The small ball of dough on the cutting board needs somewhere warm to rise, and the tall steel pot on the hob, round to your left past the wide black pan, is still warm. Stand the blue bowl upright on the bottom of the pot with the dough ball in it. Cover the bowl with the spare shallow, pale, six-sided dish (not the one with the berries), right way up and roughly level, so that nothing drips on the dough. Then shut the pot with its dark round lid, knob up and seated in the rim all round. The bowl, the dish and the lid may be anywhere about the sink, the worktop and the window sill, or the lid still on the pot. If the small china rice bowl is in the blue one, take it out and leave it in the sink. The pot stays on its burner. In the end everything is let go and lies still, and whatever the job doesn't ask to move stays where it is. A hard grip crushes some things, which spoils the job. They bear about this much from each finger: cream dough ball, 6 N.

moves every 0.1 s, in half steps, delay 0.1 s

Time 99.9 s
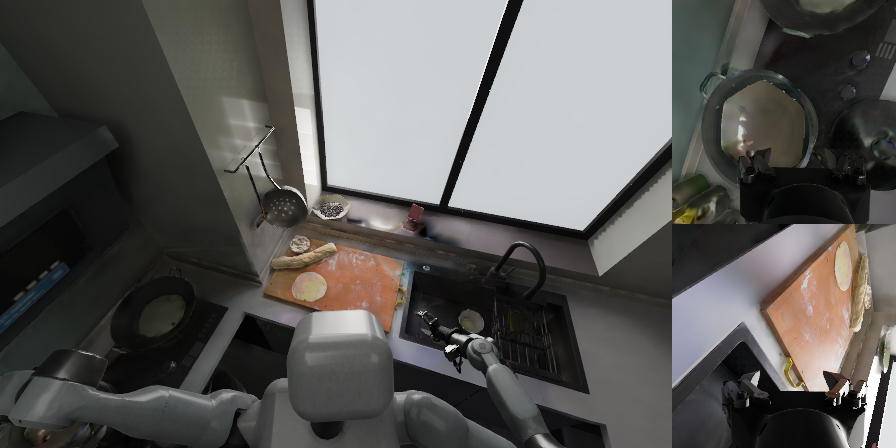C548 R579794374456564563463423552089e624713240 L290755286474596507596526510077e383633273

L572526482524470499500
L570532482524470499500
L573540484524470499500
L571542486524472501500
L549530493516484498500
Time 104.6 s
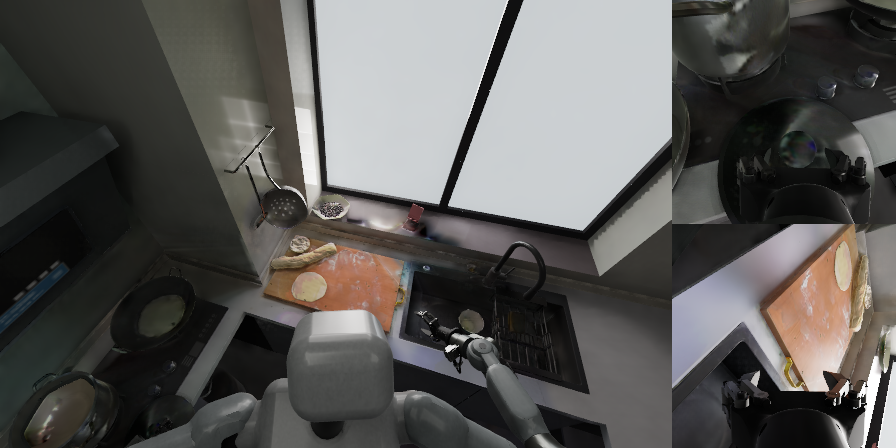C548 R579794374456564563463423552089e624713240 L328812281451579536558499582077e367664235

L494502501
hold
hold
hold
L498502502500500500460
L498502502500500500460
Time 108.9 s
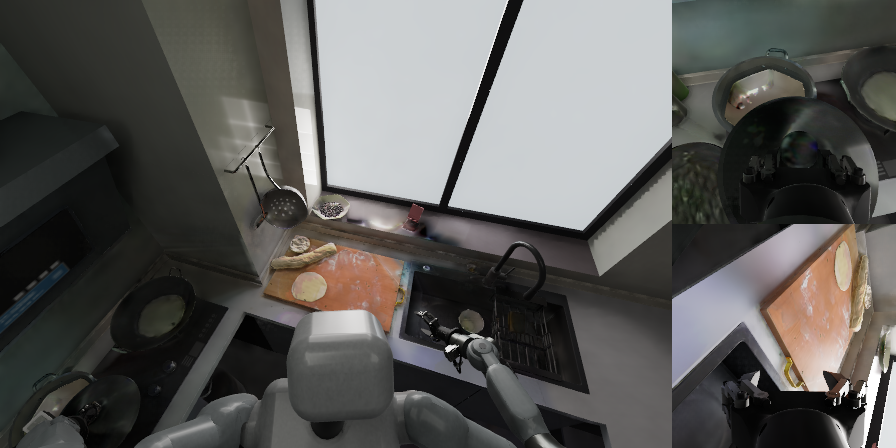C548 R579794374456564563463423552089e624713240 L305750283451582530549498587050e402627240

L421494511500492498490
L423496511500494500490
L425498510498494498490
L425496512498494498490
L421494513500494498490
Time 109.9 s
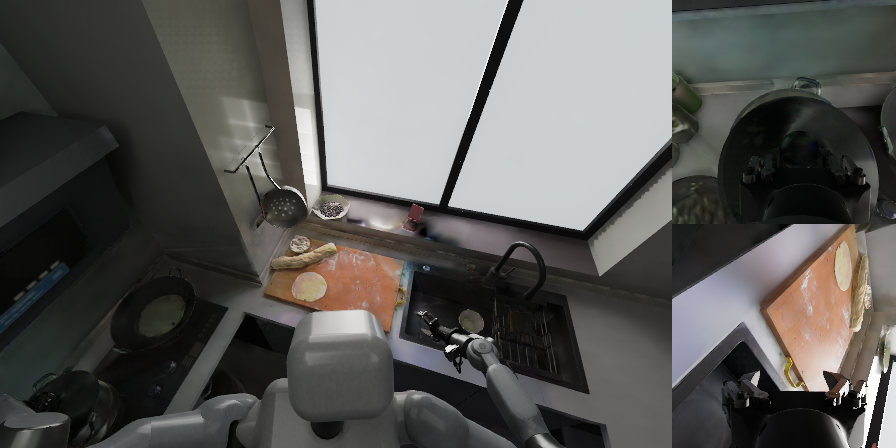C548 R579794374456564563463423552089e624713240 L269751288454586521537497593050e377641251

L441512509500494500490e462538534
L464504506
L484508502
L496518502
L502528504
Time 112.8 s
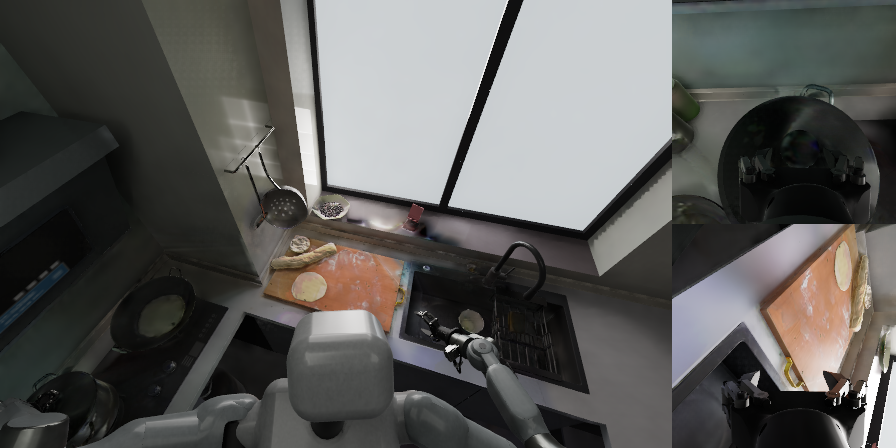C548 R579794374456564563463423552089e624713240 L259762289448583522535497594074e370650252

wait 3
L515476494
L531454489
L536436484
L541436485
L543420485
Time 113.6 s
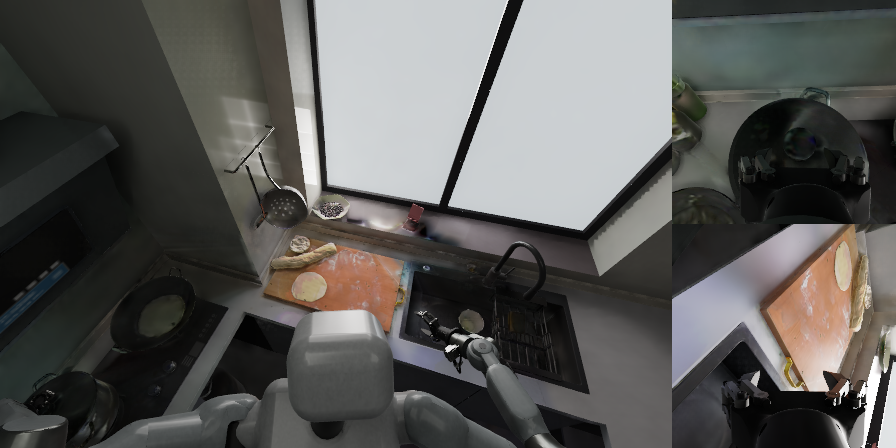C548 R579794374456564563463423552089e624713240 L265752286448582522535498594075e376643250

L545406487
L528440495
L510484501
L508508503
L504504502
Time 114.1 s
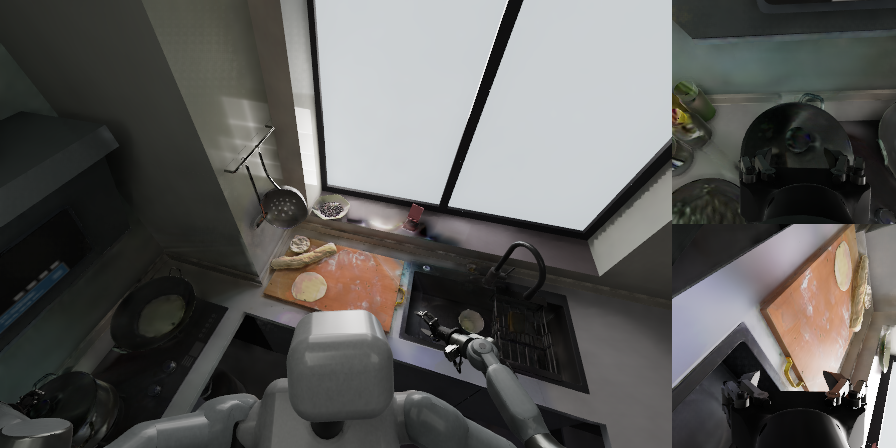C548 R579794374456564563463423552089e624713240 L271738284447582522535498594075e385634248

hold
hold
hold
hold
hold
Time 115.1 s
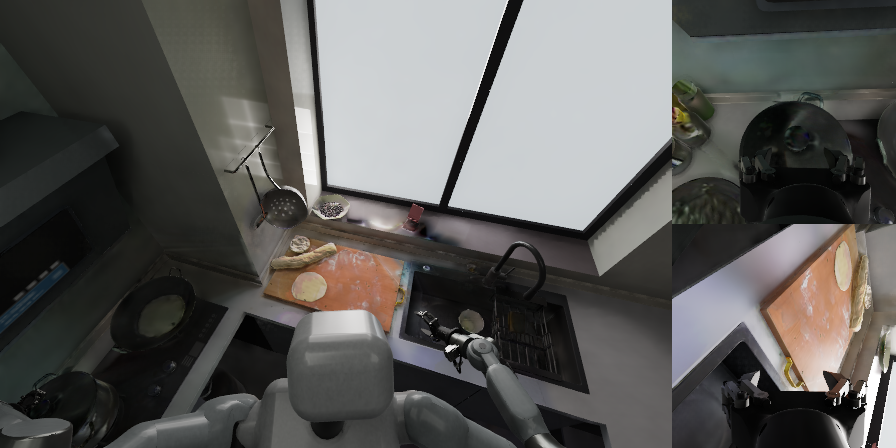C548 R579794374456564563463423552089e624713240 L271738284448582522535497594075e385634248

hold
hold
hold
hold
hold
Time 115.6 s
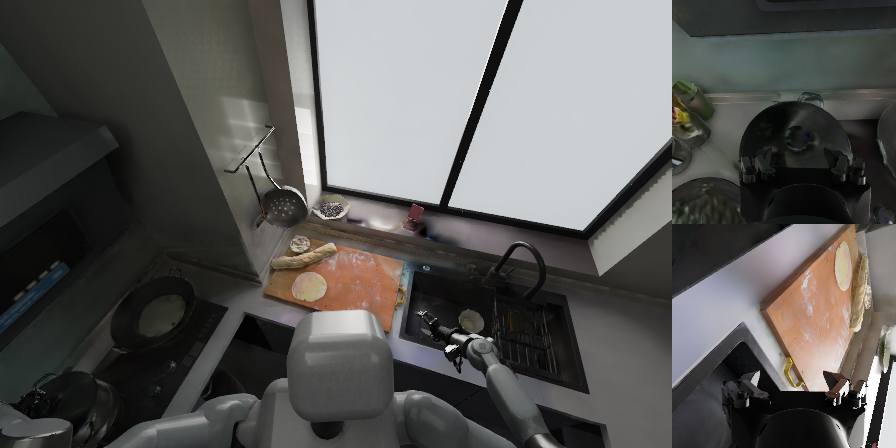C548 R579794374456564563463423552089e624713240 L271738284448582522535497594075e385634248

done
